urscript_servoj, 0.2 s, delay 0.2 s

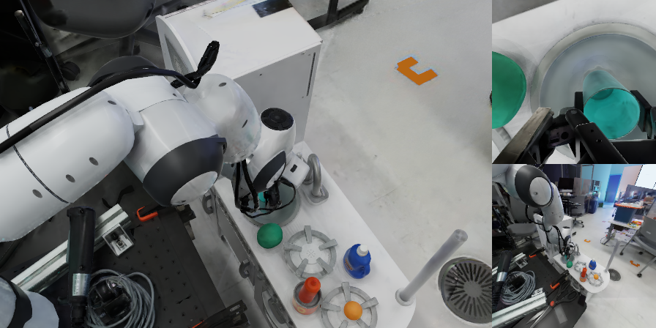R joints 8 77 7 -85 -21 159 43, 577 182 29, -3 1 -100, 23 97 0, 47. Camera 272 -329 1133, 23 48 -84, 90 -43 0
servoj([0.1438, 1.3404, 0.1270, -1.4886, -0.3622, 2.7757, 0.7478])
rq_move(116)

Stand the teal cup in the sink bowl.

servoj([0.1584, 1.4447, 0.1189, -1.3577, -0.3630, 2.7702, 0.7389])
rq_move(235)
